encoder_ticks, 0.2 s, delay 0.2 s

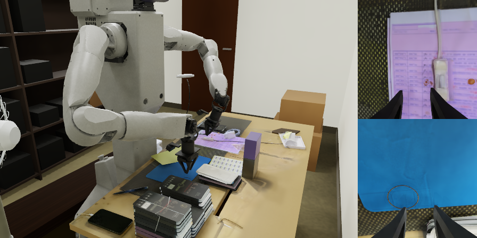R joints -49 -44 89 112 44 16 75, 378 -67 46, 1 1 -100, -1 100 1, 31. L joints 39 79 -83 -118 -37 -41 52, 269 313 62, -28 -19 -94, -11 98 -17, 32. Camera 958 -983 679, -53 77 -34, 82 57 0
1491,1553,3064,3322,2545,2234,2903,31,2493,2953,1109,700,1622,1577,2640,32

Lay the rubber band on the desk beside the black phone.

1493,1553,3063,3321,2548,2231,2905,32,2481,2992,1092,702,1610,1551,2664,32
